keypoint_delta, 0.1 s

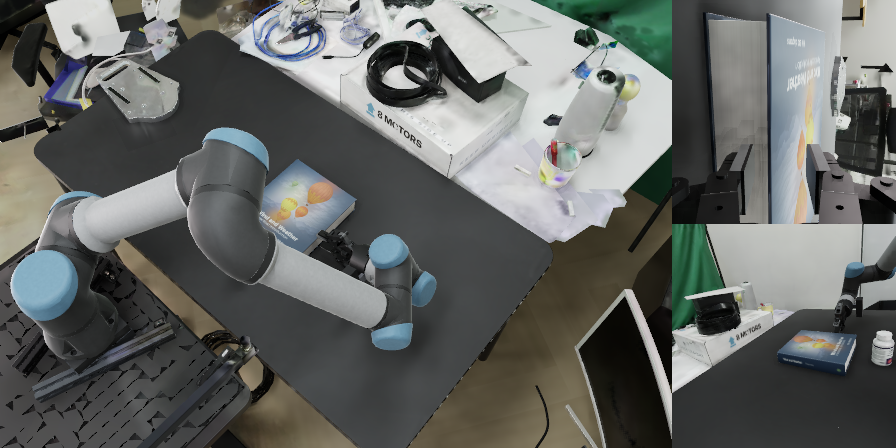R -31 1251 761, -73 31 62, -23 -95 20, 30. Camera 1310, 0 84 54, 100 1 0

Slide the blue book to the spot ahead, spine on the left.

R509515500493482506499480501
